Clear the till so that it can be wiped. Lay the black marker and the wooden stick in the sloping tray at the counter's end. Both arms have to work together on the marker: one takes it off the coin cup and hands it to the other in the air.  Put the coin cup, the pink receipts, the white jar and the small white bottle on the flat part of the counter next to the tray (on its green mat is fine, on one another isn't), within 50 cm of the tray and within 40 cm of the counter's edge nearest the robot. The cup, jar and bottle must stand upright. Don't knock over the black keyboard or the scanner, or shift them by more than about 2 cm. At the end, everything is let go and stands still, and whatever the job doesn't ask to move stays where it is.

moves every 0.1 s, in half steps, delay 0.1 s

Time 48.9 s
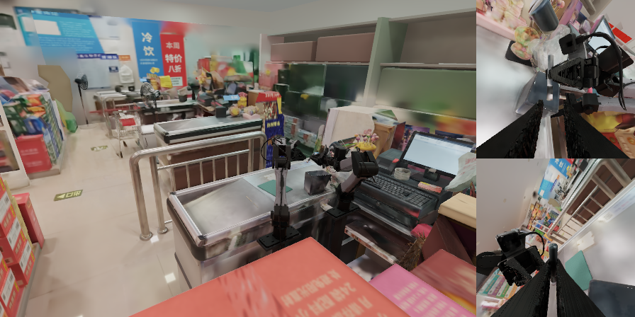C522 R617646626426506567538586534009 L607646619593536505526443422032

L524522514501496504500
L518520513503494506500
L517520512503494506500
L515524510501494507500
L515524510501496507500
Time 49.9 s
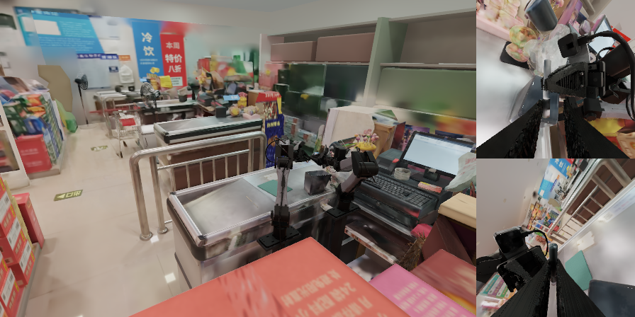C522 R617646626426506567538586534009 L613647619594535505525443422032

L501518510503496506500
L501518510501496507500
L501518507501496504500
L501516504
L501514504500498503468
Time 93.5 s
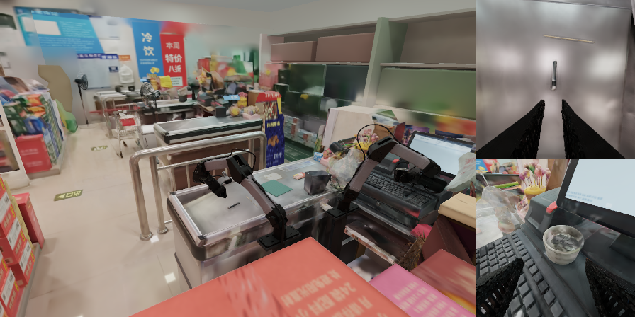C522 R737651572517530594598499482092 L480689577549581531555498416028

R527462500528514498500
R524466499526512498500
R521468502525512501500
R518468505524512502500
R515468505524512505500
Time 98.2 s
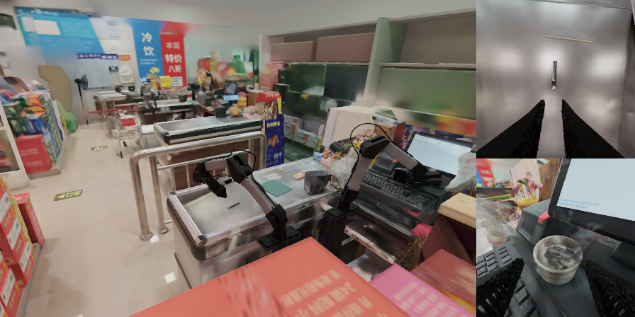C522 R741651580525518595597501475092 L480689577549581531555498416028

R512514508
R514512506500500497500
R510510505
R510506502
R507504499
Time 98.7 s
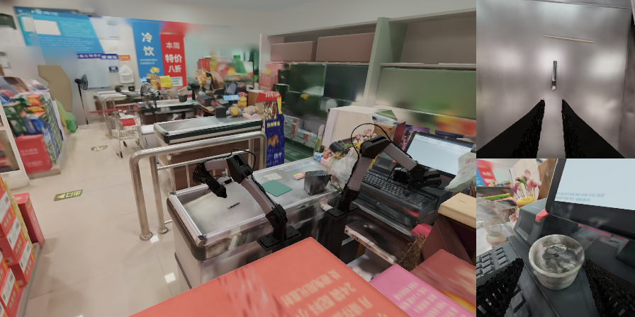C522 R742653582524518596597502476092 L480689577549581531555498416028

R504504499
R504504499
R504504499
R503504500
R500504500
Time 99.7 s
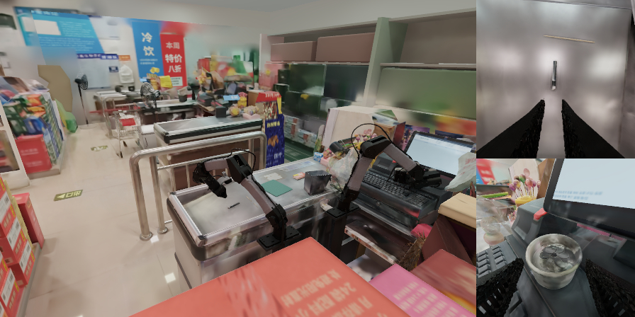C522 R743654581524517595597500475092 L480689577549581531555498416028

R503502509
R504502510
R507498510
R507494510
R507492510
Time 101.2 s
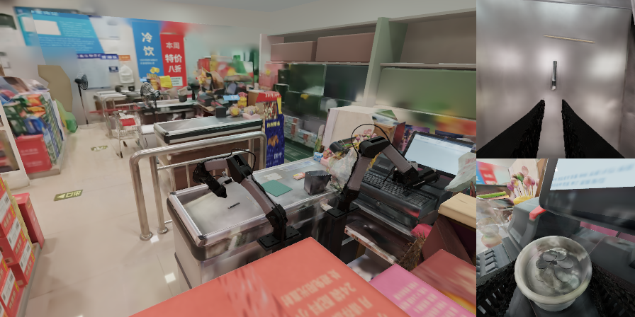C522 R744656587523516596597503476092 L480689577549581531555498416028

R503488500496502496500
R503488500496502496500
R503488500496502496469
R500488500499502496469
R500490500500500497483
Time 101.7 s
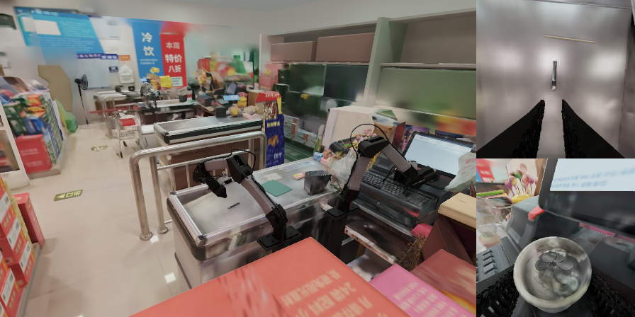C522 R744656587524518595597502475078 L480689577549581531555498416028

R500492500502498496485
R499492501502498496485
R499492501502498496485
R499486499
R497478497
R490472490503500497490
R485466484503502497490
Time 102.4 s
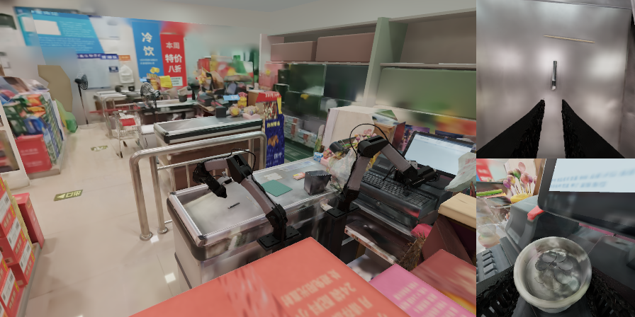C522 R744656587525519595597502474077 L480689577549581531555498416028

R474462472503506494490
R467468468503508494490
R463478466504510499490
R461490473506508503490
R468496480504504504490
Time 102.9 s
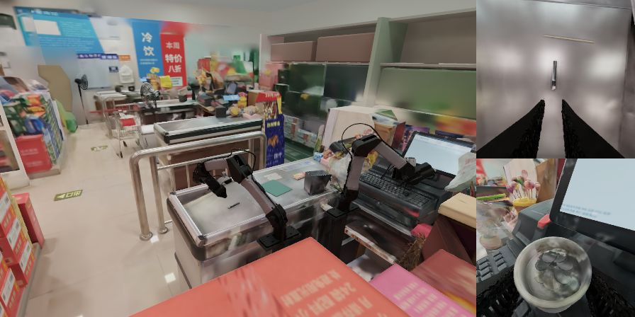C522 R740650583530519593595499469077 L480689577549581531555498416028

R474496486506502503490
R475494491506502503490
R473494492506502503490
R473490492506502503490
R476490492506502503490
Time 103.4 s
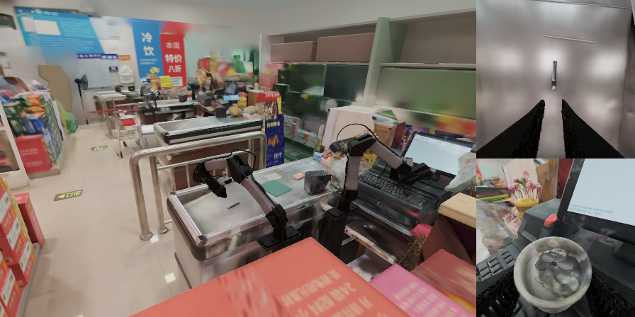C522 R736649581533519592594499467077 L480689577549581531555498416028

R479496492506500503490
R485500495507500504490
R489500494507500504490
R490500495506498503490
R493496496
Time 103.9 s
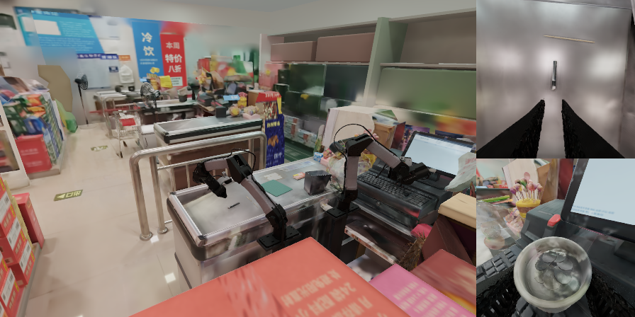C522 R733649581534519592594500466077 L480689577549581531555498416028

R493494496
R497492497
R497492500
R499492501
R501494501
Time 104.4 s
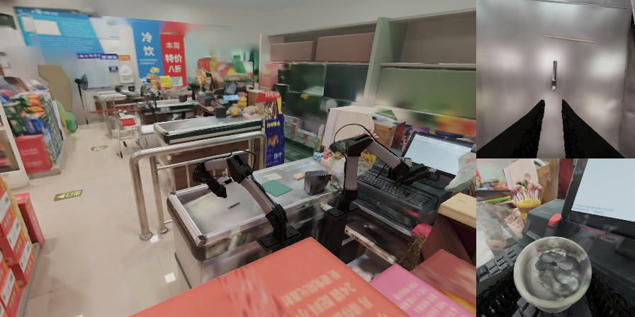C522 R732649580533519592594501466077 L480689577549581531555498416028

R503496500
R503498500
R504498499
R504500499
hold
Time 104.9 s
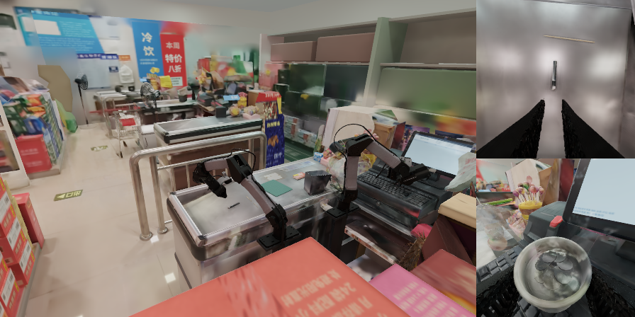C522 R732648580533517593594501467077 L480689577549581531555498416028

hold
R501504499
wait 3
R477490513
R452478525
R437472532500498500490
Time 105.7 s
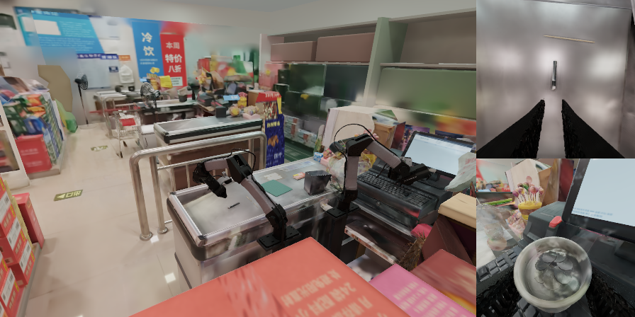C522 R732648580533517593594501466077 L480689577549581531555498416028

R429466544499494499490
R431470556499490501490
R430480560498488507490
R430486560497488508490
R433488557496490507490
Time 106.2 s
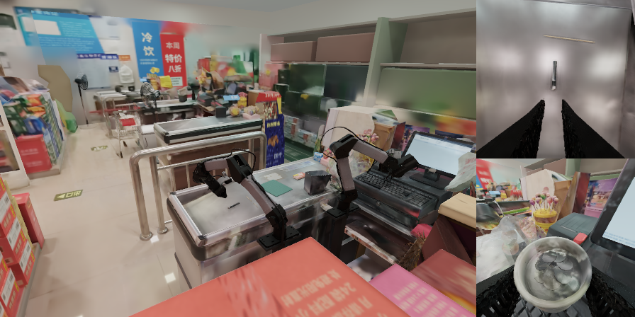C522 R719639589527515595596497473077 L480689577549581531555498416028

R430494557495490510490
R449502542494496508490
R453500541493498507490
R452502542491496505490
R444500549491494503490
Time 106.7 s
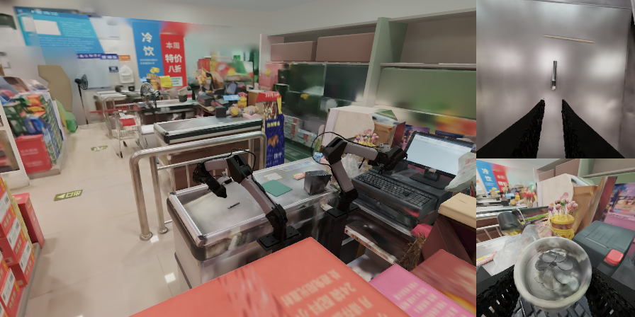C522 R707634599516516597599500483077 L480689577549581531555498416028

R440496547493494501490
R440498547496496501490
R442496546494496500490
R463498534
R466496534497502497490
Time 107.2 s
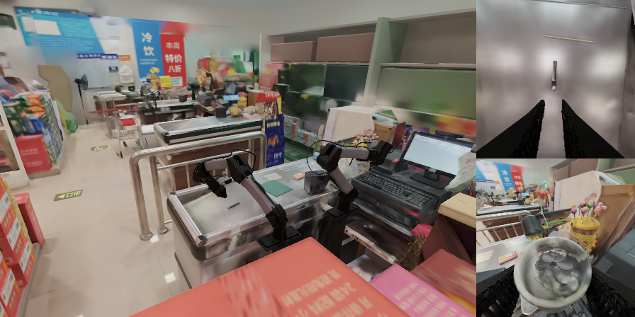C522 R689631610501518598600503499077 L480689577549581531555498416028

R463496537499502496490
R456494538500500494490
R452490539502502493490
R455490539503504492490
R469492534503508492490
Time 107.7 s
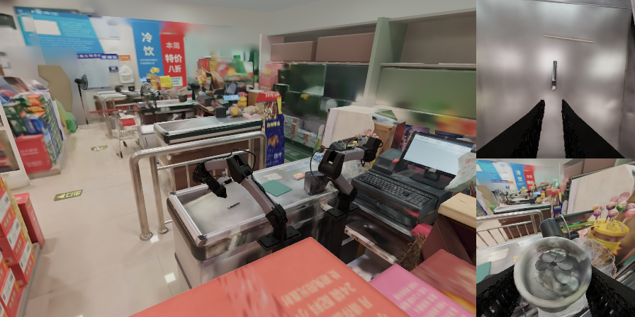C522 R675630618488520597599505511077 L480689577549581531555498416028

R472492534506510492490
R472490537507512490490
R482488530509512489490
R480482535512514489490
R479480539515516489490
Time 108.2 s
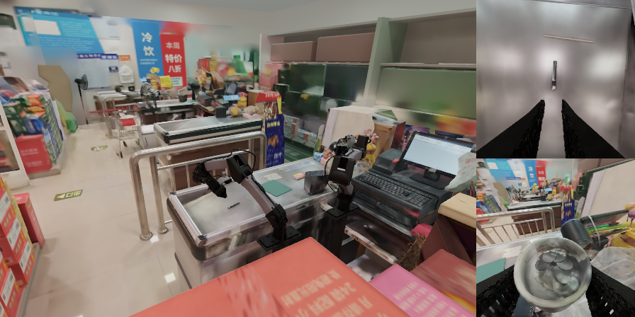C522 R661632624478523595598506521077 L480689577549581531555498416028

R463480551516514491490
R460478554519516494490
R471476560519524494490
R476476566520528495490
R501474554521530497490
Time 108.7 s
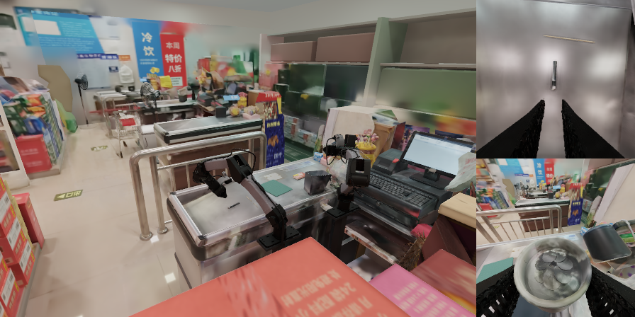C522 R647633630470525592595505530077 L480689577549581531555498416028

R500470552524534497490
R491466552527534500490
R486458549530530500490
R478462547528530501490
R480462549530534502490
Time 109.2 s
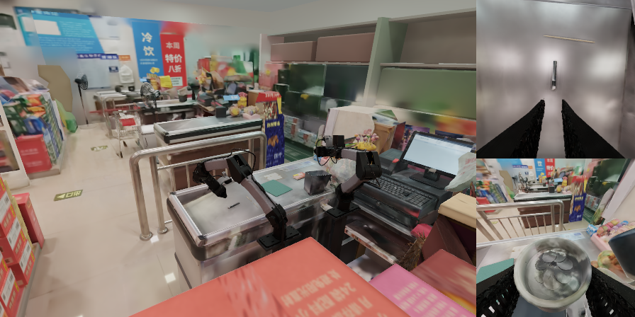C522 R635639638471530591595503530077 L480689577549581531555498416028

R476460544531534504490
R470460541531534507490
R472458540532538508490
R466458540532538511490
R463458534531540512490
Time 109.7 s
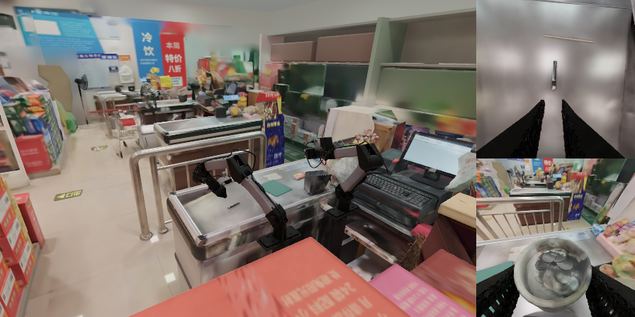C522 R622645643475533591596499527077 L480689577549581531555498416028

R464452531533542515490
R474438527536540518490
R471434524537540520490
R468436521537542523490
R464440517536540524490
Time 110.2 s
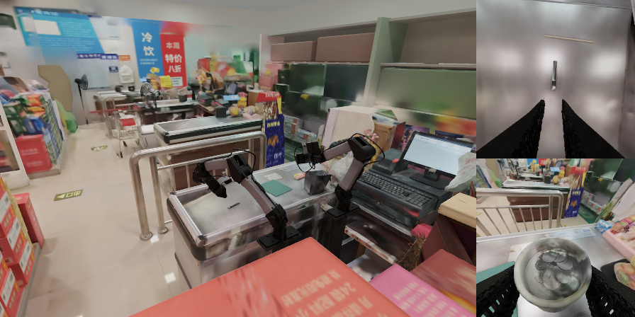C522 R606654645483535592598493521077 L480689577549581531555498416028

R461454511533538524490
R466458507532540525490
R467458506532540525490
R466464499530538527490
R466470496529538525490
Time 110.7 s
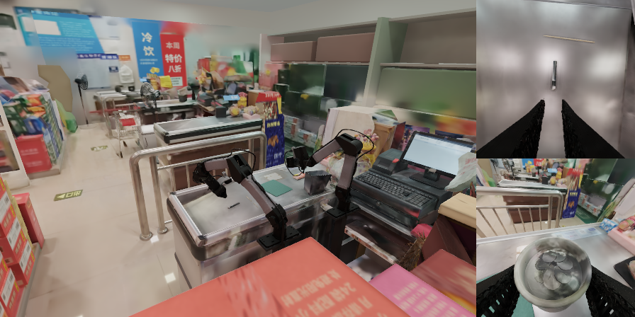C522 R592661644488533594598491516077 L480689577549581531555498416028

R470474495529538525490
R471482489527538524490
R472488485527536524490
R474490483526536525490
R474496481526534525490
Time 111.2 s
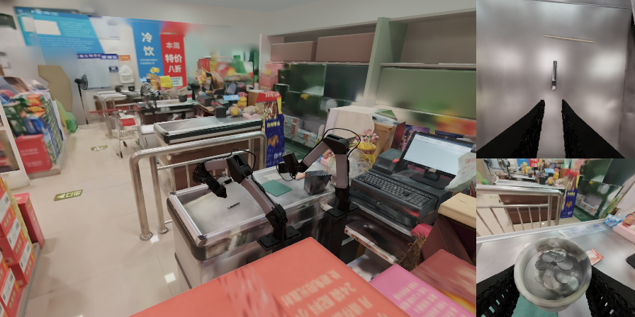C522 R580669640493531595599491510077 L480689577549581531555498416028

R475500479526534525490
R477504475527534524490
R478508474526532522490
R481512471526532522490
R484512471526532522490
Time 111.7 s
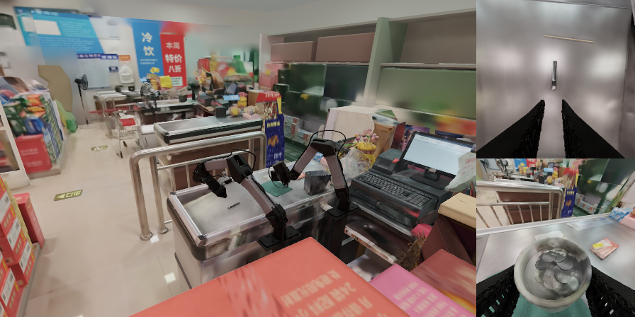C522 R570679635495530595599491508077 L480689577549581531555498416028

R491514473526532522490
R501510477526530522490
R511504482526528519490
R516494485526528517490
R515486489528528518490
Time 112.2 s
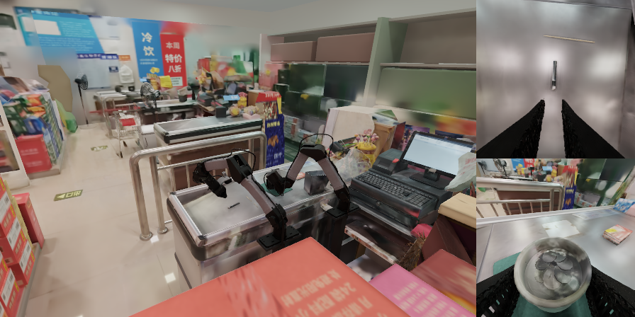C522 R562692629498529596600493505077 L480689577549581531555498416028

R513478488526526519490
R516480488523524516490
R520480489522522512490
R523484492521522511490
R524490491519520509490
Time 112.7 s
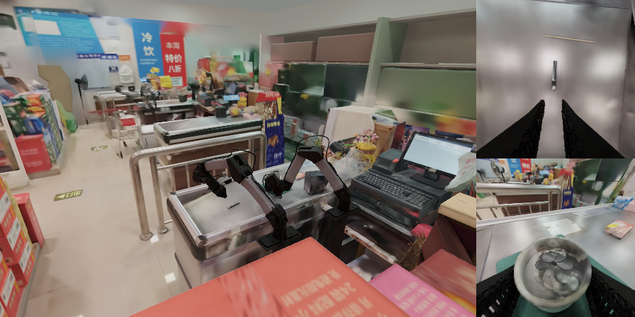C522 R560694629500526597600497501077 L480689577549581531555498416028

R526496492518520508490
R526500492517518506490
R526500492515518505490
R527498491515516502490
R526498490514514501490
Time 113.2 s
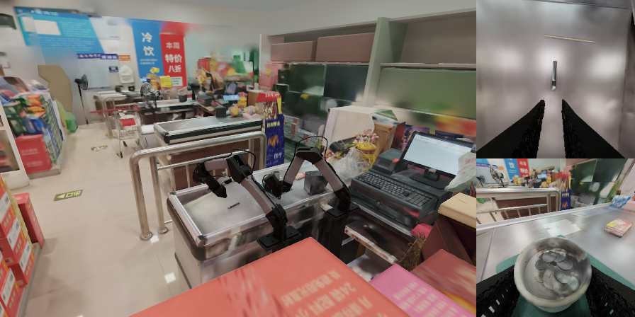C522 R560694629501523597600500499077 L480689577549581531555498416028

R526498490514514501490
R527498488511514500490
R527498488513514499490
R529498490511514498490
R527496491510512499490
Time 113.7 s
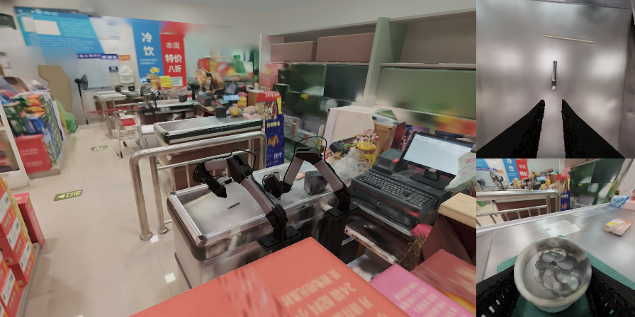C522 R560694628502521598600502498077 L480689577549581531555498416028

R526496495507512496490
R524496499506510497490
R518496502504508499490
R513496502503506497490
R507496502
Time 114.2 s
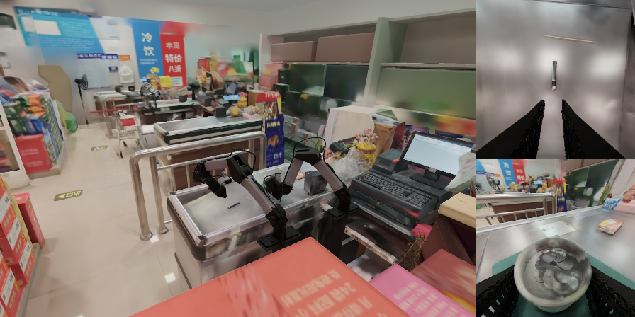C522 R563694627506518598600502494077 L480689577549581531555498416028

R503494503
R503494503
R501496504
R500496503
R500496503
R499496501
R499496501
R499496501
R499496501
R497496500
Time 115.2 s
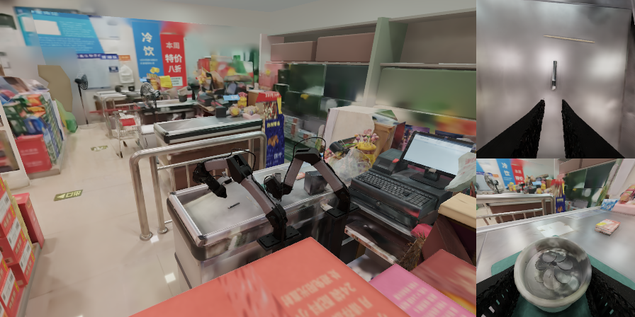C522 R564694627507517598600501493077 L480689577549581531555498416028

R497496500
R497496500
R497496500500500500517
R497494500499500501517
R496486496499500501514
R493478493
R492468488
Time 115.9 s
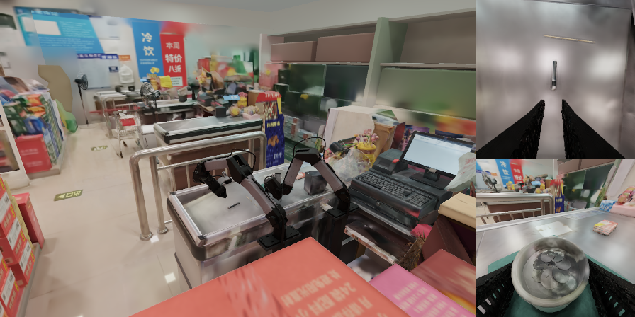C522 R564695627509517598600498492093 L480689577549581531555498416028

R489458485500496506500
R489456491498496507500
R490460498496496507500
R496466507493496504500
R497468517490496504500
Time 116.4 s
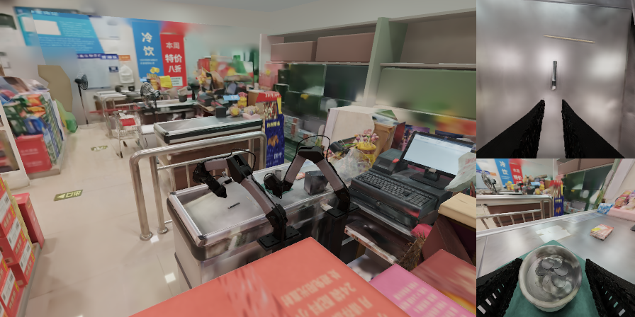C522 R564689626509518598600498491093 L480689577549581531555498416028

R498466527484494504500
R497464535480492505500
R504462545477492505500
R507462548474490505500
R512464549473490503460
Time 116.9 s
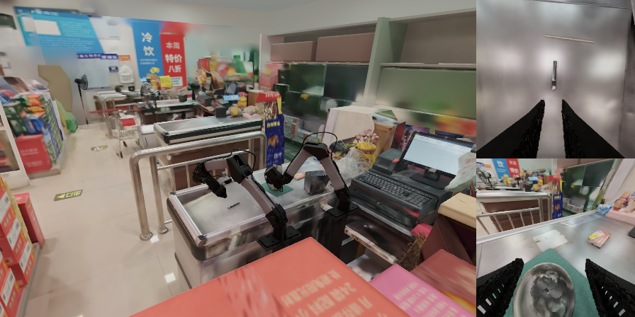C522 R567681632510524597599497490093 L480689577549581531555498416028

R518464546472488502460
R524464543470488500471
R530464541470488500491
R538464535470488500495
R546464531469488502500
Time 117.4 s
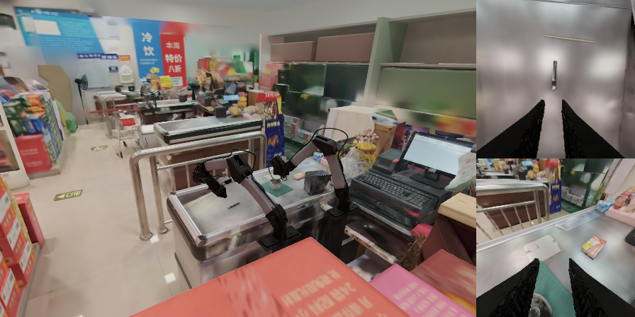C522 R575673643512536592599497489045 L480689577549581531555498416028

R547464527469488502500
R550464524469490502500
R552466517470490503500
R556468513470490503500
R534478504477488505500
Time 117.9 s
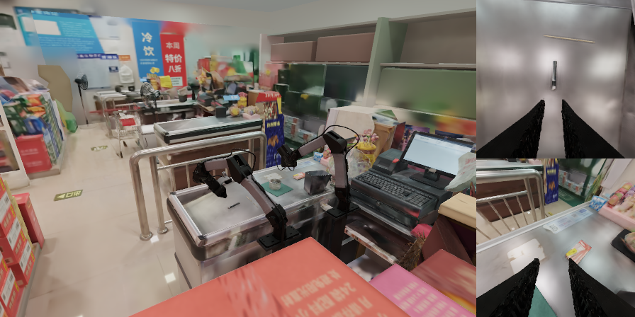C522 R590666650514549586599495487045 L480689577549581531555498416028

R534476501479488506500
R537476498479490506500
R543470499480490508500
R542466502483492511500
R518474499487490509500
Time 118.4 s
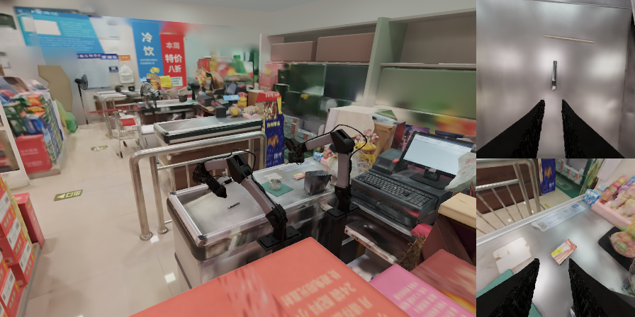C522 R602662651516559579599493486045 L480689577549581531555498416028

R507480496488490508500
R503484494490490510500
R507482493490490510500
R510476496494492511500
R503474497497492511500
